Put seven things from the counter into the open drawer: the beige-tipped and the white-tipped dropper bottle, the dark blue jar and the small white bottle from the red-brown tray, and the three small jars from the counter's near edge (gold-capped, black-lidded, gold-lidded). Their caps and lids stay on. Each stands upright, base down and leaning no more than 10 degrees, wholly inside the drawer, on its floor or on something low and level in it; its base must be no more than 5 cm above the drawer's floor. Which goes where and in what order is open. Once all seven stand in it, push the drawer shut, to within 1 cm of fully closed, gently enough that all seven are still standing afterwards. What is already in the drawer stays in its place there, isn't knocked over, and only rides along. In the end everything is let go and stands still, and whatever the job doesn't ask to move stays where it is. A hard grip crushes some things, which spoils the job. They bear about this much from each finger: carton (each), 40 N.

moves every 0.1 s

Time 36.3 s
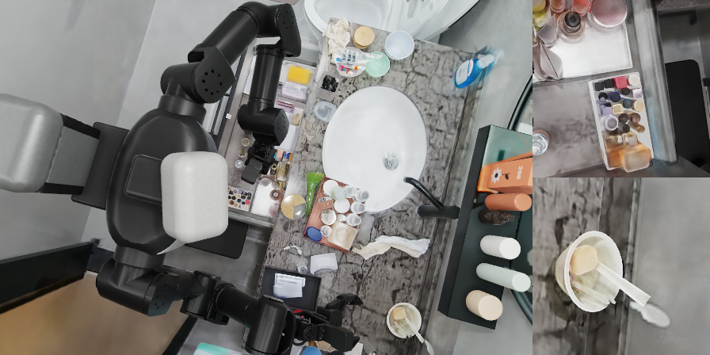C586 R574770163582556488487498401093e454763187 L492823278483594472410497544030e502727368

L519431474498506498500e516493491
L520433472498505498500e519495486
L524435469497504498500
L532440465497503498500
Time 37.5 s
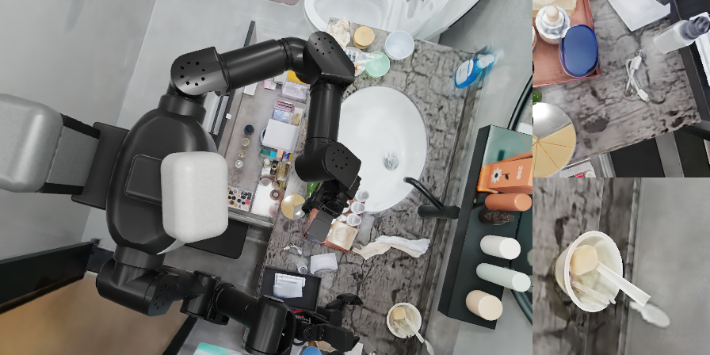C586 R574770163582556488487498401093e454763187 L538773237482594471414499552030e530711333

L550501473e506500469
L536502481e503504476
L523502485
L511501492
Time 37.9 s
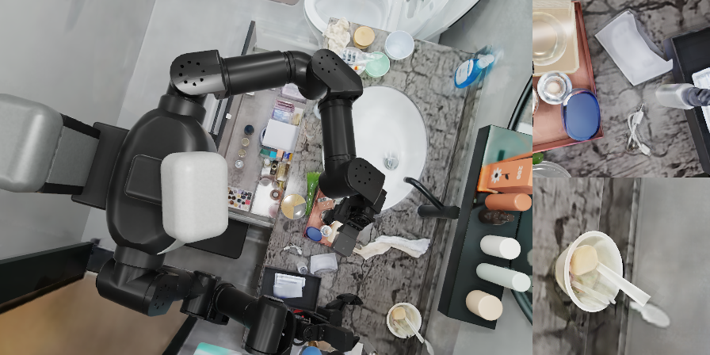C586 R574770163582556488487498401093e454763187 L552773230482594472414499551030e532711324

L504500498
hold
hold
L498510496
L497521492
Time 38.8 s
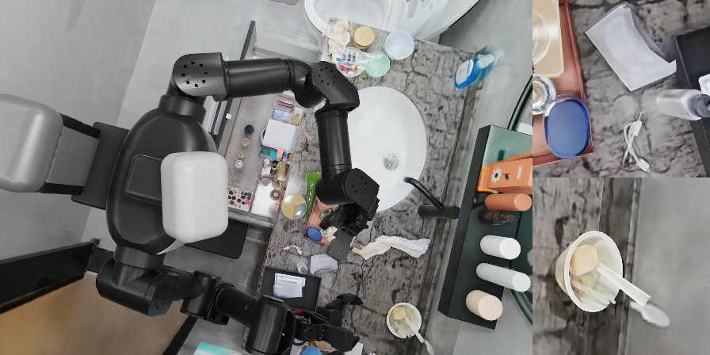C586 R574770163582556488487498401093e454763187 L550785226483594471414499551030e531717320

L497513496500500501469
L498505498500500501469
L499500499499500500478
L499500499499500500491
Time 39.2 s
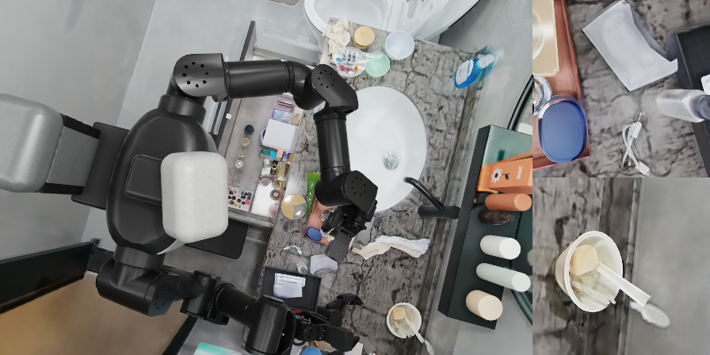C586 R574770163582556488487498401093e454763187 L550788225482594471414499551009e530718319

L499500499500500500491
L499500499500500500491
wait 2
L499488500
L499475500
L500455500
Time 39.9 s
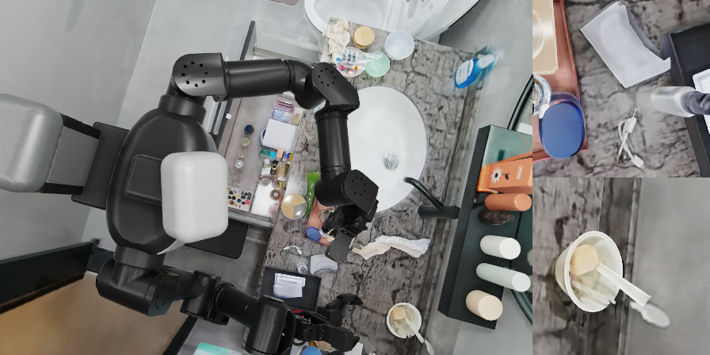C586 R574770163582556488487498401093e454763187 L549782226481594472414498551009e531716320

L500442500
L480454511
L458474524
L442494533e492515531
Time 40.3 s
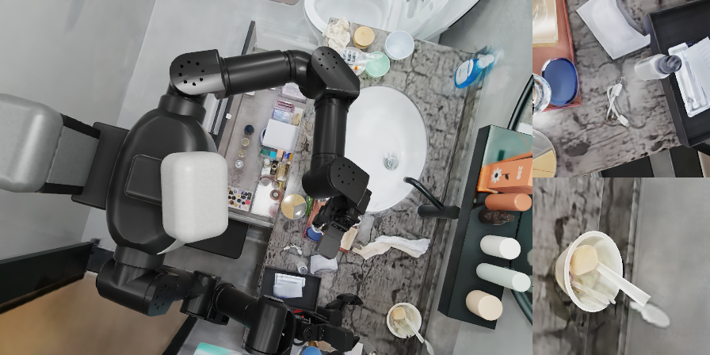C586 R574770163582556488487498401093e454763187 L538767232482594471413499550009e531711325

L439502533e490522528
L437512533
L440516534
L445529533
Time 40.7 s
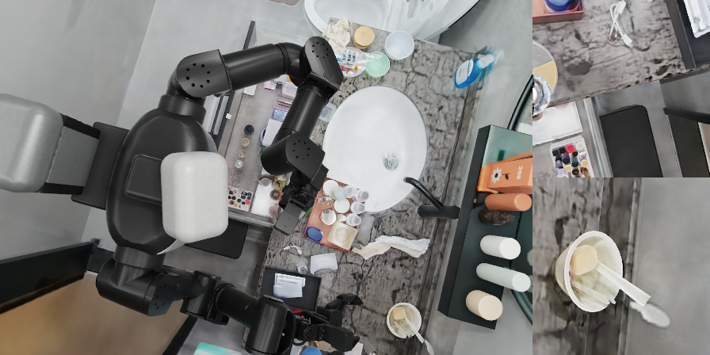C586 R574770163582556488487498401093e454763187 L514773245483594471414500550009e526721336

L450539532
L455549532
L459553531501498501491
L465559529501497501491
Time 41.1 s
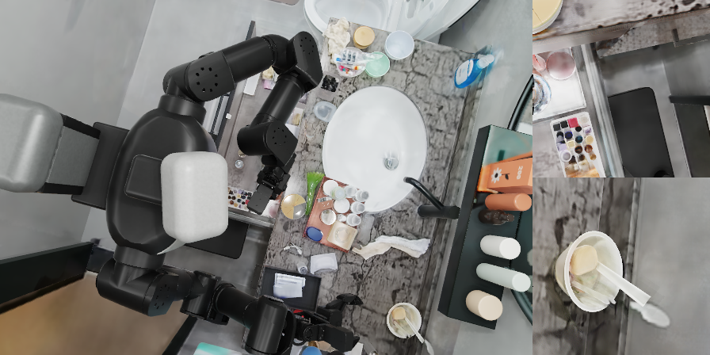C586 R574770163582556488487498401093e454763187 L499792256484594469413502549009e515732347

L469564528502496502491
L477568526502494502491
L483570523502493502491
L482571525502493502491
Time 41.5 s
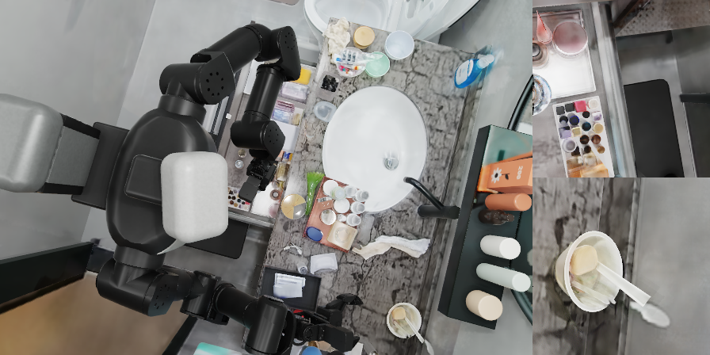C586 R574770163582556488487498401093e454763187 L491818264486594468410502543009e501740358

L478569525502492502491
L469565527503492502491
L462561527502493502491
L457559527501494502491
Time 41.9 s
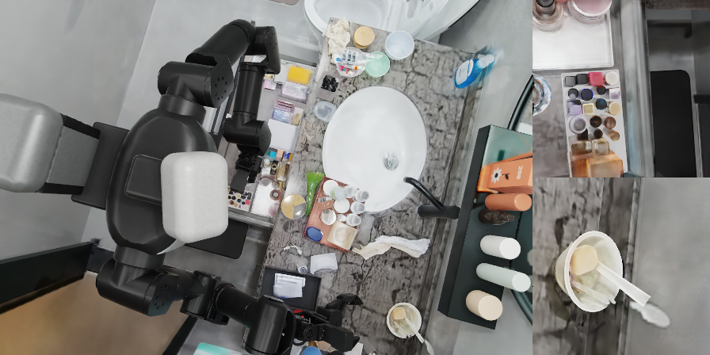C586 R574770163582556488487498401093e454763187 L480843272489593466406501533009e488745364

L456558529502494501491
L464561523502495501491
L472566516502497501491e471520489
L488561511e478521484
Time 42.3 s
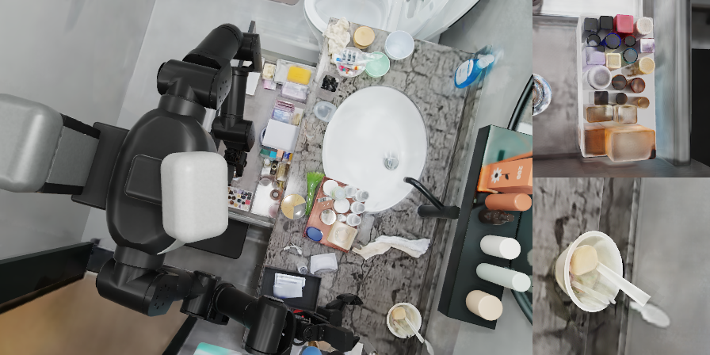C586 R574770163582556488487498401093e454763187 L467867278490594467404500528009e477751362

L494555507
L502539503
L502527503
L501518502
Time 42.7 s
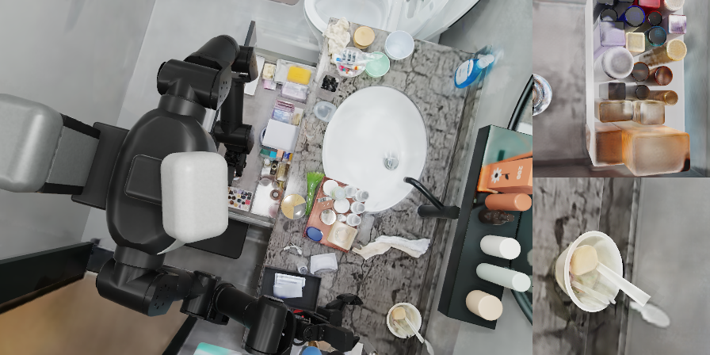C586 R574770163582556488487498401093e454763187 L466881279490594467404499527009e474756356

L501516502
L502509502
L502504502
L502501501
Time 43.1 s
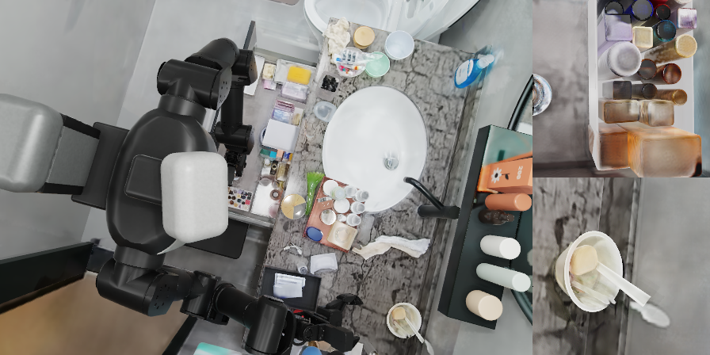C586 R574770163582556488487498401093e454763187 L466884279490594467404499527009e473757355

L502501501
L502501501
L502501501
L502501501
L501500502
L501500502
hold
L501500501500500500521
L501500501500500500521
L500492501500500500518
L499483500500500500507
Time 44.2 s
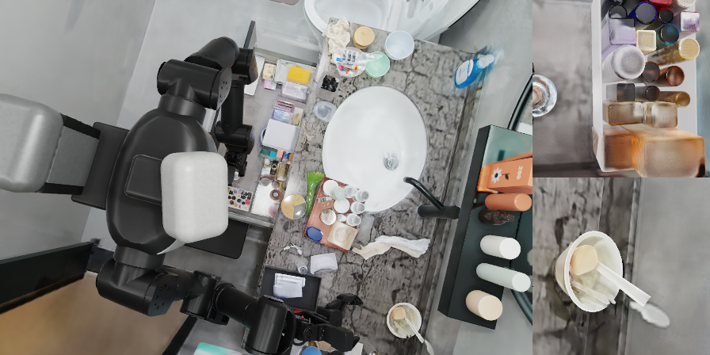C586 R574770163582556488487498401093e454763187 L467883280491594468404500527028e474756356

L499465498
L499452497
L505439491499501501500
L511433487499503501500
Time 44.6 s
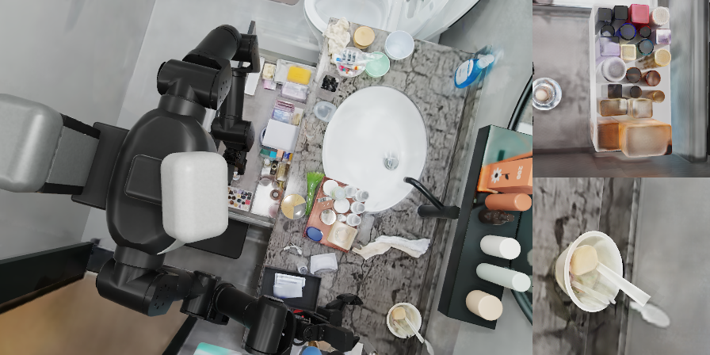C586 R574770163582556488487498401093e454763187 L468863280489595470404498528029e477750363

L526434479499505499500e515488508
L535438475499507499500e521493498
L539440471499509499500
L542442471500511498500
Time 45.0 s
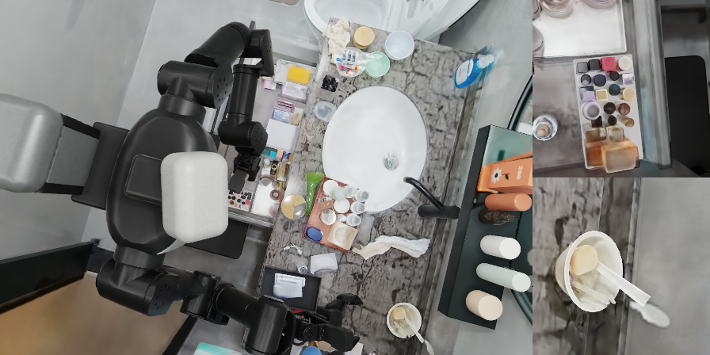C586 R574770163582556488487498401093e454763187 L481839272486595473408498539029e488746362

L535440471500515498531
L530437471500518498531
L524434474500521497523
L522432474500524496509e549471471
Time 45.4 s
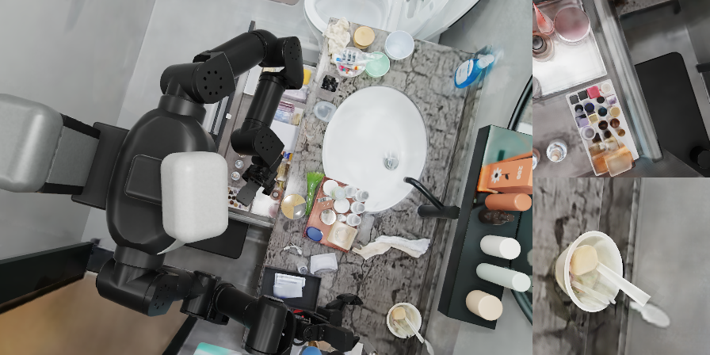C586 R574770163582556488487498401093e454763187 L492814263481596479421498561058e508738351

L525436472501526495500e547467466
L528440468501527493500
L538448464501527490500
L544454461501527489500
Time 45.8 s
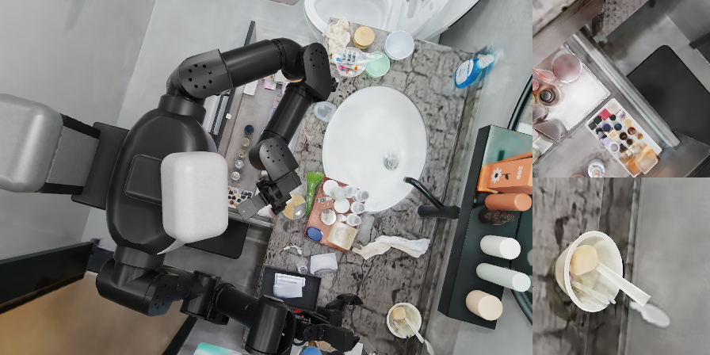C586 R574770163582556488487498401093e454763187 L503792250484598488451502587059e524724337

L548462460502527488500
L548467460501527487500
L544477466501527488500
L540484471502526488500
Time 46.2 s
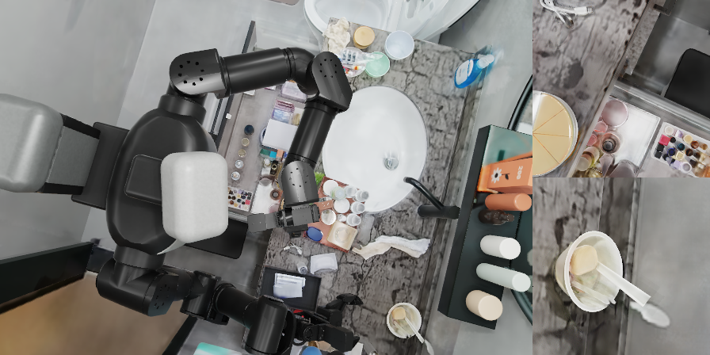C586 R574770163582556488487498401093e454763187 L521780235497600494489506599059e532711325

L536493476503526488500
L533498479502527488500
L529502483502524489500
L525502486502521491500
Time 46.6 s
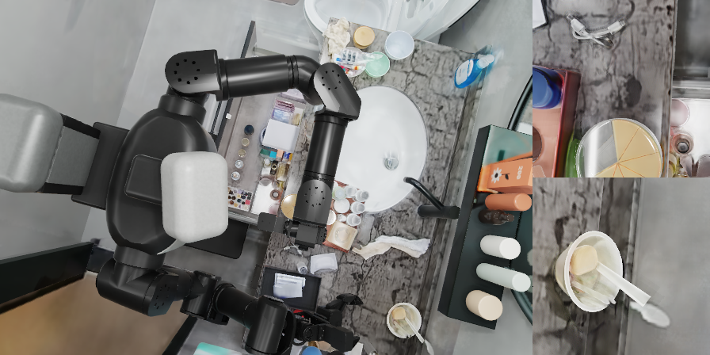C586 R574770163582556488487498401093e454763187 L533779227512599495527502596059e533704316

L517501489502516493500
L513500493501511495500
L505501496501506498500
L502501499
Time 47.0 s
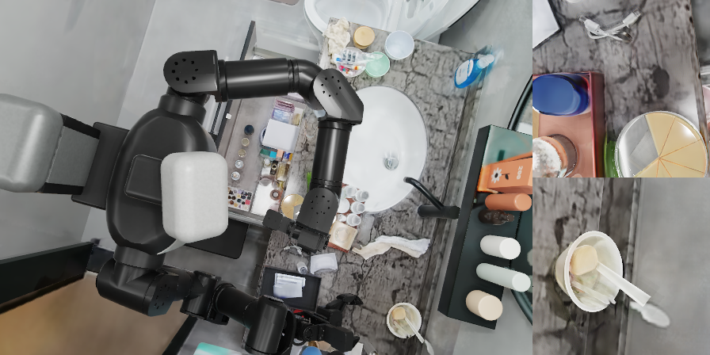C586 R574770163582556488487498401093e454763187 L538780224517598494539499592059e534702313

hold
hold
hold
L499511500
L501522500
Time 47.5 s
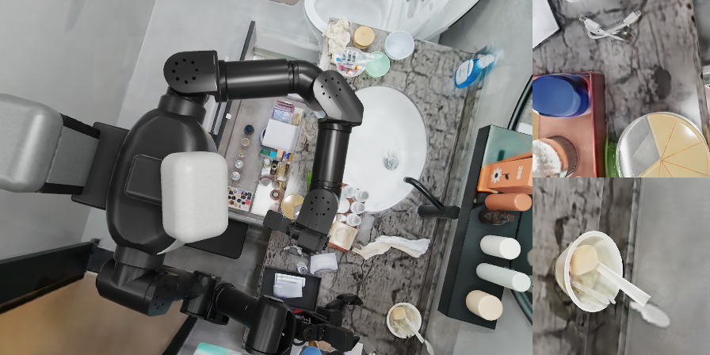C586 R574770163582556488487498401093e454763187 L538782224517598494540499592059e533703312

L501529501
L502530500
L502526499
L501523500e497517498
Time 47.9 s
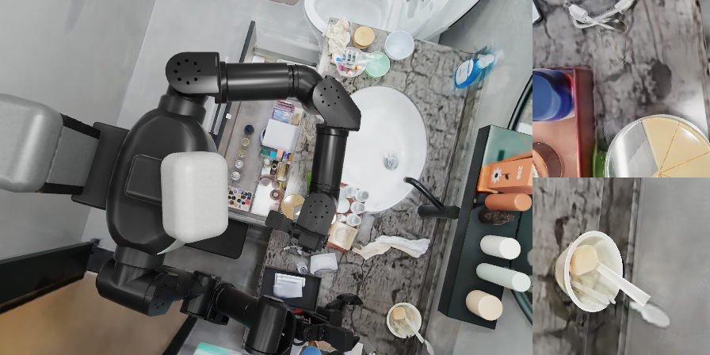C586 R574770163582556488487498401093e454763187 L540792224517598494540499592059e533707310

L500513500500500500465e498513500
L498506500500500501465
L499500499499500500473
L499500499499500500490
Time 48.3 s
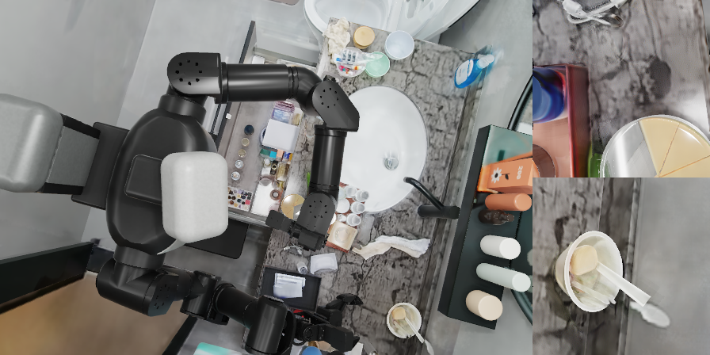C586 R574770163582556488487498401093e454763187 L540795224517598494540499592036e532710310

L499500500500500501489
L499500500500500501489
hold
hold
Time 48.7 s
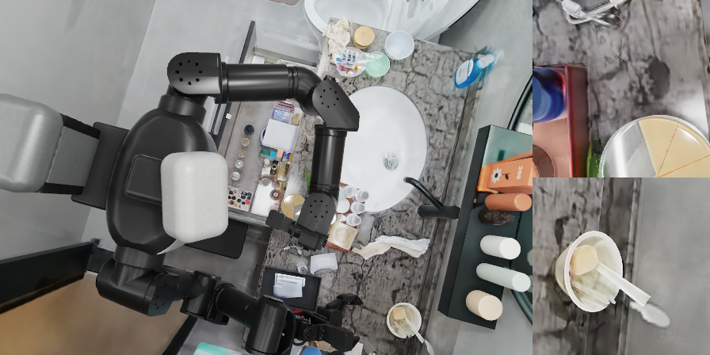C586 R574770163582556488487498401093e454763187 L540795224516598494540499592036e532709311

hold
L500487500
L500474500
L500453502499499500490
L498441505500498500490
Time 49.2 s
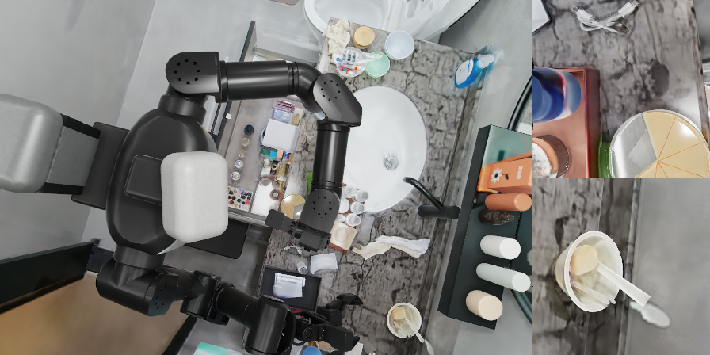C586 R574770163582556488487498401093e454763187 L539782225515599495538499592036e533706315

L488457530499489502490e500493535
L480479553498481505490e495506558
L471498569499478508490
L471500569499478508490
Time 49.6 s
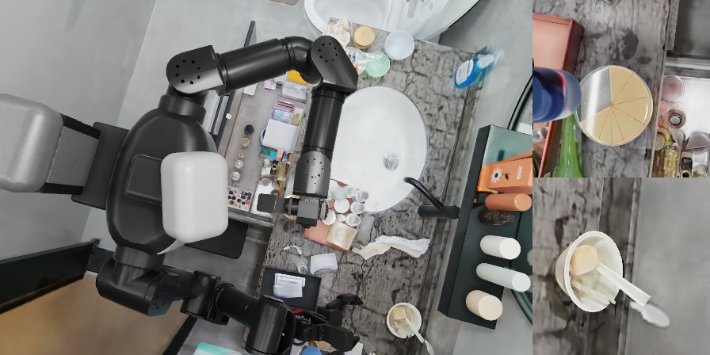C586 R574770163582556488487498401093e454763187 L531774246509600496512502599036e530705335

L469502570499478508490
L470502570499478508490
L469503569499478508490
L470502569500477508490
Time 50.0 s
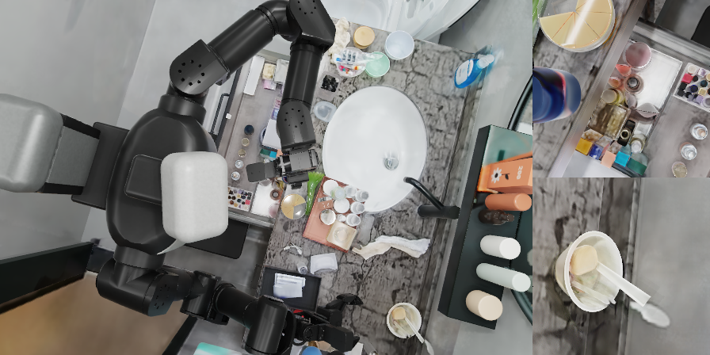C586 R574770163582556488487498401093e454763187 L519775274499600496479503598036e516706362

L470505570500477507490
L472507569500477506490
L472518568501478506490
L473527565502478504490
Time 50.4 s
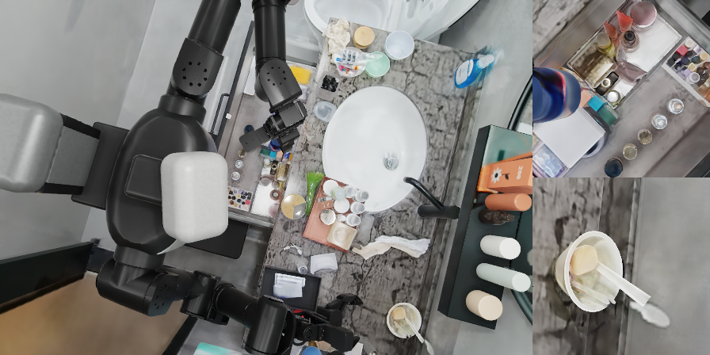C586 R574770163582556488487498401093e454763187 L510780301494600494449502586036e490699384

L474541559503481503490
L475550553504483501490
L476558547505485501490
L476563543506487500490e500498500
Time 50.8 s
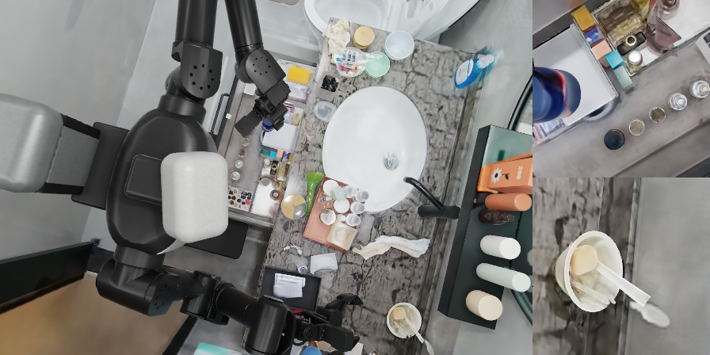C586 R574770163582556488487498401093e454763187 L504800320498600497431500572036e474695390

L477566541506488499490e512507497
L476566539506489500490
L477566539506489500490
L479566538506489499490
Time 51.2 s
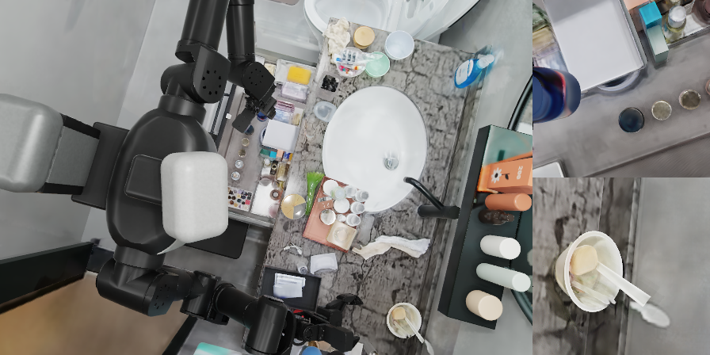C586 R574770163582556488487498401093e454763187 L498826335502600504419499559036e480702388

L479565539506489498490
L481564538506489498490
L481565539506489498490
L484565537506490497490
